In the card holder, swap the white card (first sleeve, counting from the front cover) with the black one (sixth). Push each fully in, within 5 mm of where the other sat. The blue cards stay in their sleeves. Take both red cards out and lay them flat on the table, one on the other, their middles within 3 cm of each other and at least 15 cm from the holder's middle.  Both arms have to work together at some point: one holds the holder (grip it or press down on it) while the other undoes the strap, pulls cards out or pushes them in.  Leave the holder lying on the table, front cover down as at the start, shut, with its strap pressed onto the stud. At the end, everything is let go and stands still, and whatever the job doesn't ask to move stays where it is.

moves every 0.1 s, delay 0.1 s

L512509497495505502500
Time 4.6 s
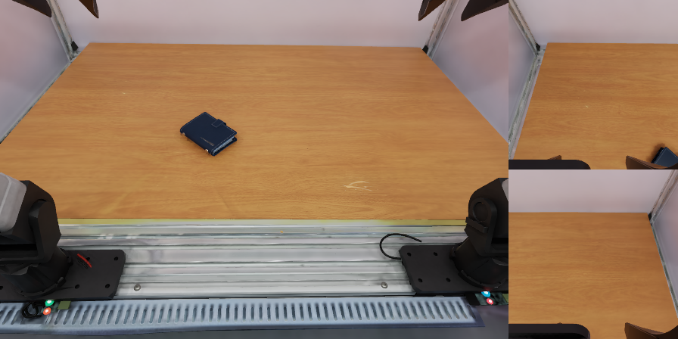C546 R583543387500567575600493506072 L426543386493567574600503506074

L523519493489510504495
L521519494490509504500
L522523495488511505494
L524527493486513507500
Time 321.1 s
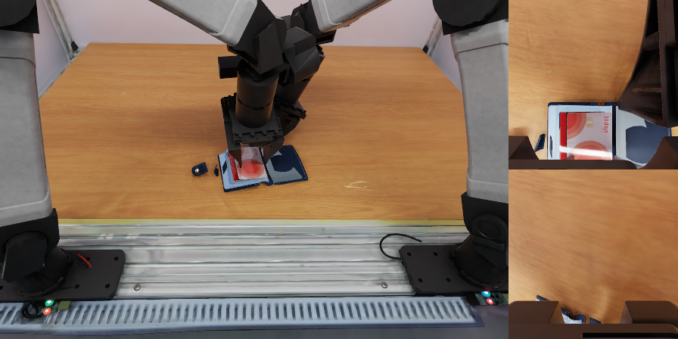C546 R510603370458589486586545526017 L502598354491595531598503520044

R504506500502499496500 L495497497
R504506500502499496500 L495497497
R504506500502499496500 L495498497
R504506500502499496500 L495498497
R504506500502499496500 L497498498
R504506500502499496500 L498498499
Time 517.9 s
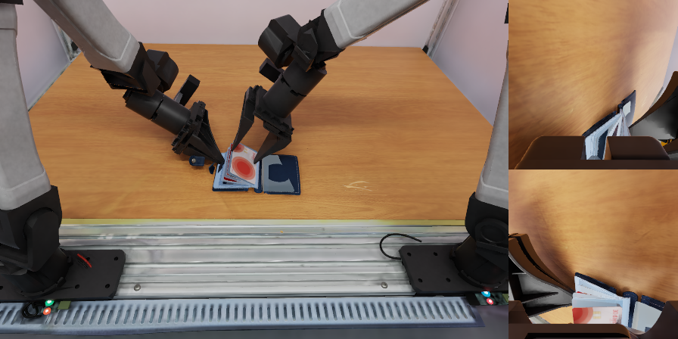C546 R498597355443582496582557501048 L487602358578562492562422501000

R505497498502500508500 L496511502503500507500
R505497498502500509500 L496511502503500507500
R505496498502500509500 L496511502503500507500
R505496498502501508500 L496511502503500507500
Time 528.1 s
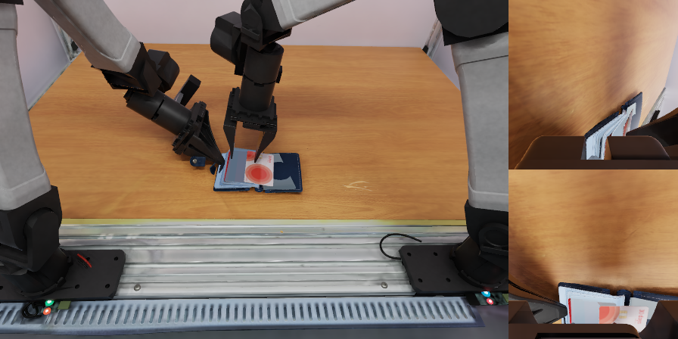C546 R498598355484599499599516503042 L487602358577563492563422501000

L496506503503500505500
L496503504505500505500
L497500506506500504500
L497497507507500504500
L494492503505500503500
L491487499503499502500
L489482496502499500500
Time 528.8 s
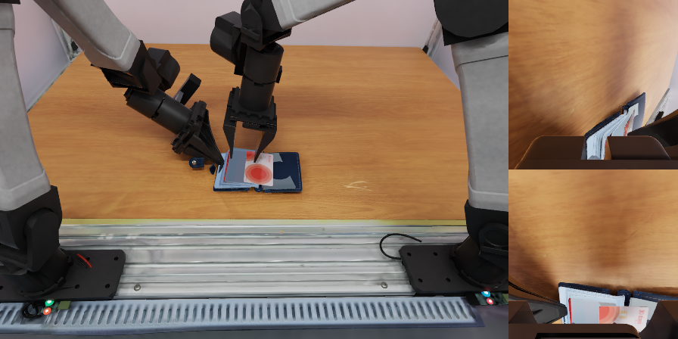C546 R498598355483599499599517503042 L487602358575566493566425500000

R502500498 L490478494501500497500
R503501499 L496475493502500493500
R503501499 L500474492503500490500
R503501499 L503473488502500488500
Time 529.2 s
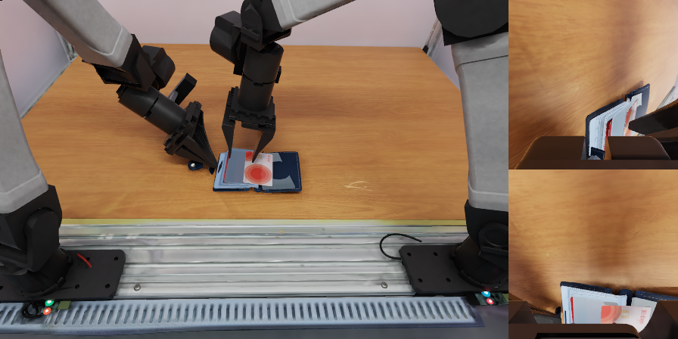C546 R498598355482598498598518503042 L484600354573568492568427500000

R503501499 L506472488501500487500
R503501499 L512476490501500488500
R503501499 L517480493500499489500
R502501499 L520483492499499491500
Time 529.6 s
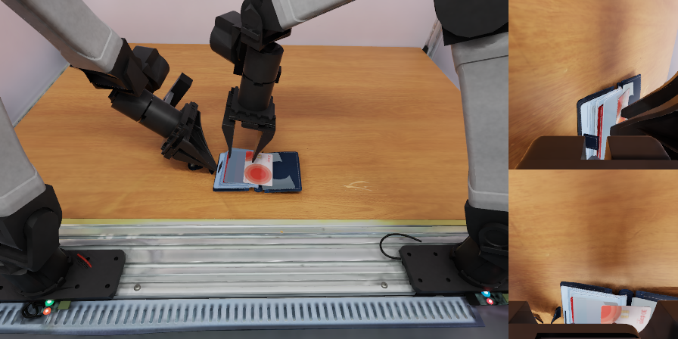C546 R498598355482598498598518503042 L485598350577564494564423498000

R502501499 L520484490497499492500
R502501500 L514484493496499493500
R502500500 L509487497497499494500
L506491500498499494500
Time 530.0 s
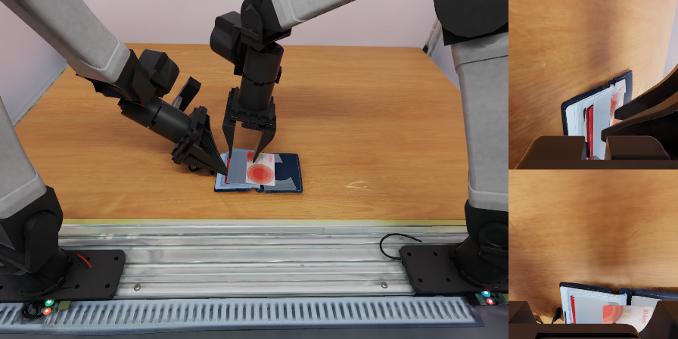C546 R498598355483598498598517503042 L490598348578562494562422498000

L505494500498500494500
L505496499498500495500
L505496499498501495500
L505498500498501496500
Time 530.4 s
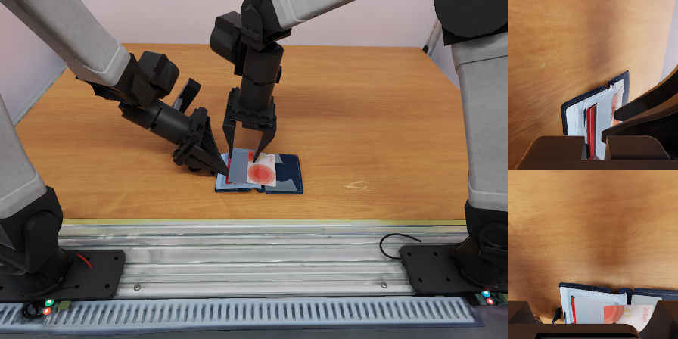C546 R498598355483599498599517503042 L490599348579561495561421499000

L506500501498501496500
L506503501498501497500
L506505502
L505504501
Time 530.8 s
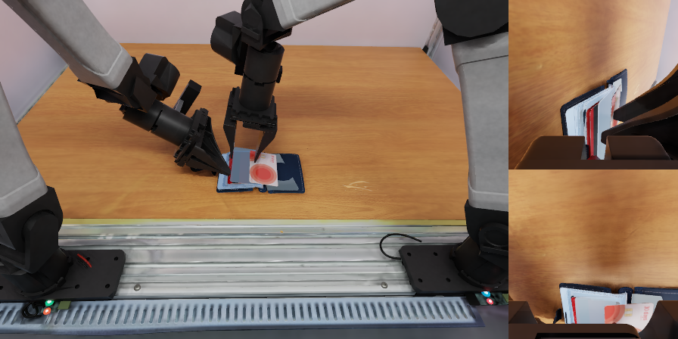C546 R498598355484599498599516502042 L491599348581558494558418499000

L504504501
L504503501
L504503501
L504503501
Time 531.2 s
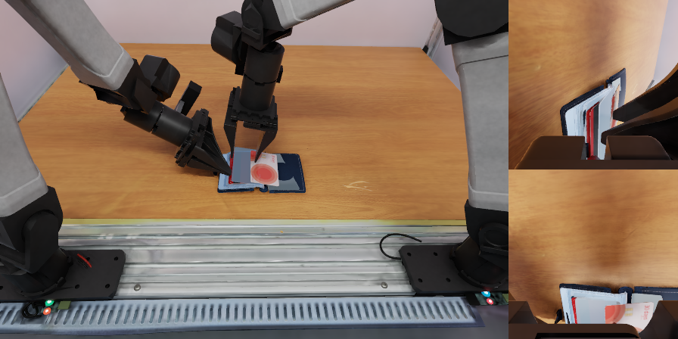C546 R499598355484599498599516502042 L491599348582557493557418500000

L504503501
L504503501
L504503501
L503503501
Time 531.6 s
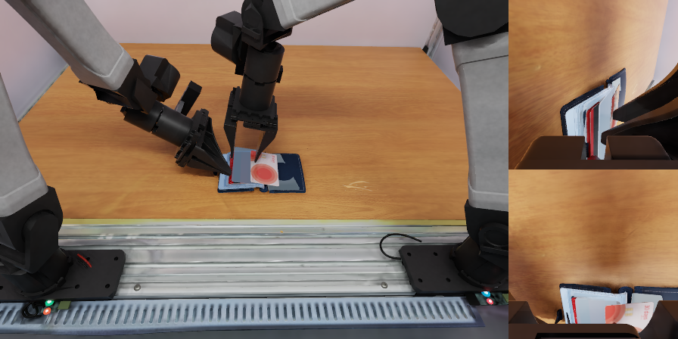C546 R499598355484599498599516502042 L491599348582557493557418500000

L503503501
L504503501
L503503501
L503503501
L500501501
L497498500
L493495500501500502500
L490493500
L493488502
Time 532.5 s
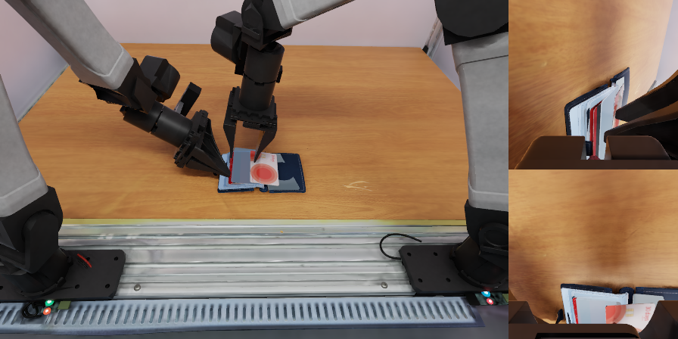C546 R498598355483599498598517502042 L490599347581559492559419502000

R502501499 L498484504503500499500
R502501499 L501477507504500497500
R502501499 L503474508504500496500
R502501499 L509477508505501495500
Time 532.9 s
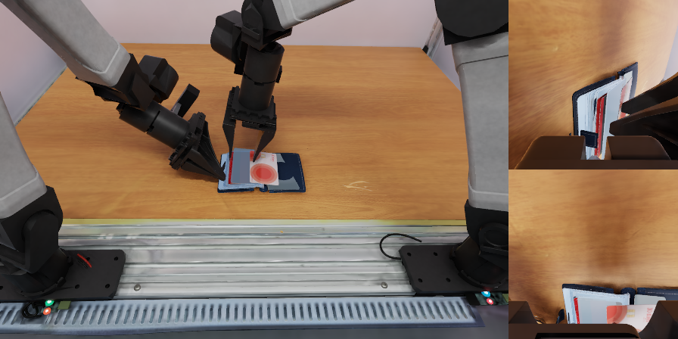C546 R498598355482598498598518502042 L489599345578562491563422503000

R502501499 L514479510505500494500
R502501499 L518480509504500494500
R502501499 L519481508503500494500
L515481507501499495500
